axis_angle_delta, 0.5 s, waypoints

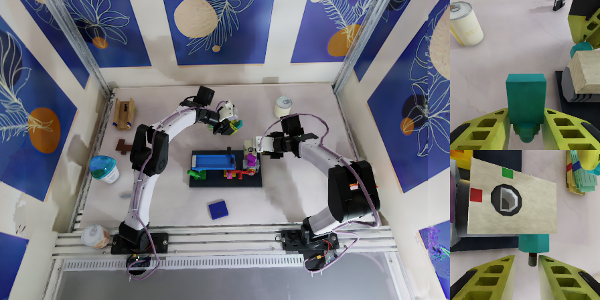R 348 -164 89, 41 49 -77, 89 -2 46, 18. L 438 -54 102, -2 -83 -56, -100 2 1, 25. Camera -169 -15 949, 51 1 -86, -2 -100 -2

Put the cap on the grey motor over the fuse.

right position: -1.4 -2.2 3.8; rotation: 0.27 -0.95 -0.17 1.2; gripper: 1.8
left rotation: -0.55 -0.83 0.03 0.1; gripper: 0.0
